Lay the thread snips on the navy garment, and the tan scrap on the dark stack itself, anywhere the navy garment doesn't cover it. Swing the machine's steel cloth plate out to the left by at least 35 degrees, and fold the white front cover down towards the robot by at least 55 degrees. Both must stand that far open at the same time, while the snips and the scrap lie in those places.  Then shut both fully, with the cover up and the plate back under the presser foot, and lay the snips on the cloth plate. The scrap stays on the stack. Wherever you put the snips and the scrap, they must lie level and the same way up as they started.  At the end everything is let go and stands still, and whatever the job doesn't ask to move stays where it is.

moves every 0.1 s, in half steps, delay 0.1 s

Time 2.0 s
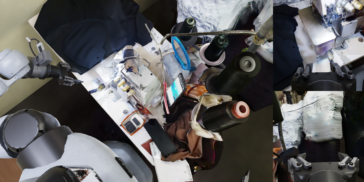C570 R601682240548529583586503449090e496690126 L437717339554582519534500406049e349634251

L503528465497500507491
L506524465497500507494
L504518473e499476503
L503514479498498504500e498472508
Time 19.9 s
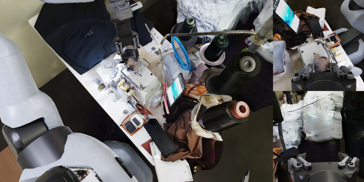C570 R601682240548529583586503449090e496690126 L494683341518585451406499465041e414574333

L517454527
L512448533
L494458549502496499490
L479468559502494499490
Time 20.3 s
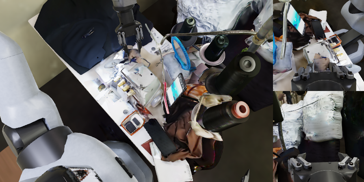C570 R601682240548529583586503449090e496690126 L494673349518586452407499464041e415574333

L477482549502494499490
L477492553502488499490
L473500561500484500490
L466504570500480500490
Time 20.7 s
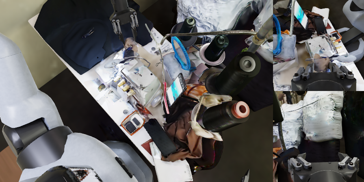C570 R601682240548529583586503449090e496690126 L489671360522586454410500456041e413576334

L480502542500488500490
L480504542500488500490
L476504554500484500490
L466508570500478500490
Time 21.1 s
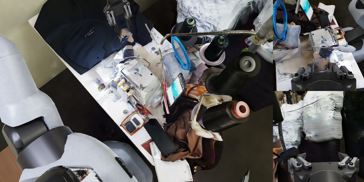C570 R601682240548529583586503449090e496690126 L485672368526586456414500449041e411579335

L469512570500478500490
L471518569500476500490
L474518562500478500490
L475522561500476500490
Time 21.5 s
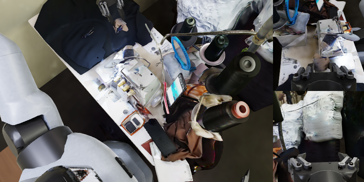C570 R601682240548529583586503449090e496690126 L480675381533586460423500437041e410583338

L479528564500474500490e509516513
L481528555501476502490e512512511
L480534554501476502490
L485538558500472500490
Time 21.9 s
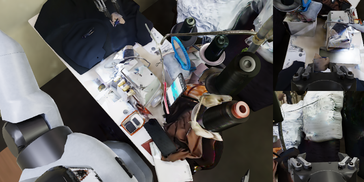C570 R601682240548529583586503449090e496690126 L476681394540586468437500423041e411587340

L484538549498476501490
L486538548501476502490
L488540555500472500490
L486536545500476500490
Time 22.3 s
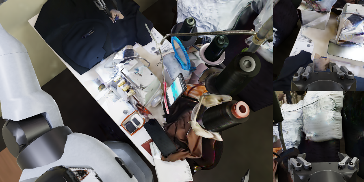C570 R601682240548529583586503449090e496690126 L474687403545586474450500414041e412591343

L484538549501476502490
L488538555500474500490
L486538548500476500490
L487538549500476500490
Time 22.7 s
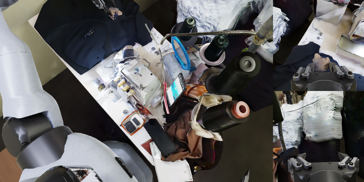C570 R601682240548529583586503449090e496690126 L471696414549586483467500406041e413597346

L488538555500474500490
L486538548501476502490
L486538548501476502490
L488538555500472500490
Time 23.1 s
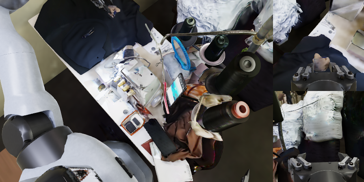C570 R601682240548529583586503449090e496690126 L469703424551586492485500401041e415602348

L487536549500476500490
L485540546500478500490
L488546551500476500490
L487542542501480502490
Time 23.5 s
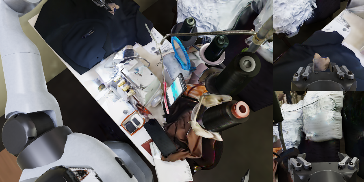C570 R601682240548529583586503449090e496690126 L466712433552586500501499400041e418610351

L489548531501488502490
L496552524500492500490
L494556516501492502490
L495532510
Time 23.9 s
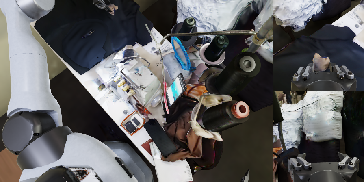C570 R601682240548529583586503449090e496690126 L465720437551586504508500400041e420616352

L501524504
L503526505
L501530502
L501524502
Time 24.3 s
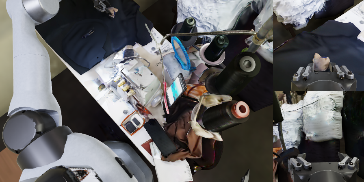C570 R601682240548529583586503449090e496690126 L465726438551586504508500400041e422621353

L501518502
L501510502
L501508502
L503508501
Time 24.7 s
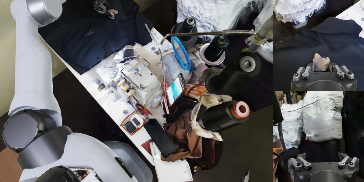C570 R601682240548529583586503449090e496690126 L465728438551586505509500400041e423623354

L504512499
L503512501
L503508501
L503504501
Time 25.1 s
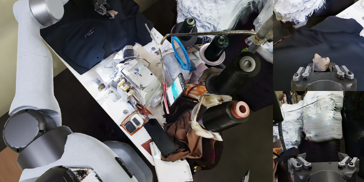C570 R601682240548529583586503449090e496690126 L465730438551586504508500400041e424625354

L503504501
L503502501500500500522
L502502499500500500522
L502502499500500500520
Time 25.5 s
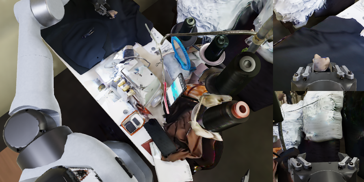C570 R601682240548529583586503449090e496690126 L465731438551586505508500400056e424625354

L502502499500500500506
hold
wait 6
L483472499
L466444496
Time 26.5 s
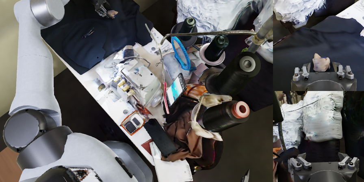C570 R601682240548529583586503449090e496690126 L464729438551586504508500400062e422622353

L464436478499502498500
L475446454499506498500
L494464435499508498488
L504476426498510497488
